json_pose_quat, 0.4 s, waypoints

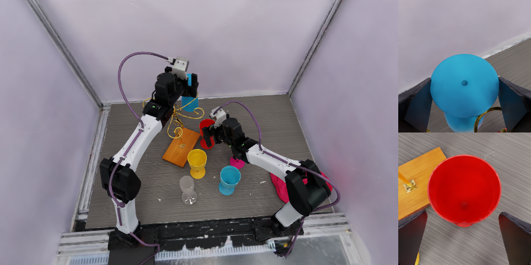R 411 -60 165, 77 46 -44, 51 -86 0, 88. L 546 36 362, 89 -44 -13, -45 -89 1, 75. Camera -96 26 979, 53 -3 -85, -7 -100 -1
{"right": {"position": [0.411, -0.060, 0.165], "rotation": [0.139, -0.819, -0.226, -0.509], "gripper": 0.088}, "left": {"position": [0.546, 0.036, 0.362], "rotation": [0.154, 0.732, -0.171, 0.642], "gripper": 0.075}}

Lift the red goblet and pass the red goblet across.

{"right": {"position": [0.416, -0.060, 0.170], "rotation": [0.144, -0.811, -0.228, -0.519], "gripper": 0.089}, "left": {"position": [0.502, 0.056, 0.376], "rotation": [0.147, 0.742, -0.178, 0.630], "gripper": 0.055}}
